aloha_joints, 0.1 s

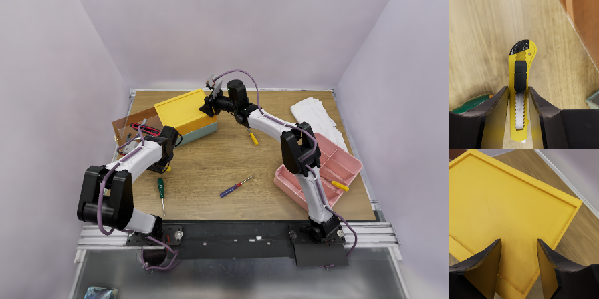R joints 34 136 110 12 -27 -8, 515 129 163, 46 86 -22, 88 -47 2, 43. L joints -12 86 50 -49 -41 -95, 267 338 63, 19 64 -75, 98 -15 12, 23. Camera -111 44 854, 50 -1 -87, -1 -100 0
[-0.214, 1.501, 0.867, -0.864, -0.721, -1.651, 0.26, 0.591, 2.374, 1.927, 0.202, -0.478, -0.146, 0.50]

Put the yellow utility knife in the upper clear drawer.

[-0.237, 1.449, 0.923, -0.961, -0.699, -1.670, 0.00, 0.594, 2.388, 1.910, 0.193, -0.473, -0.153, 0.51]
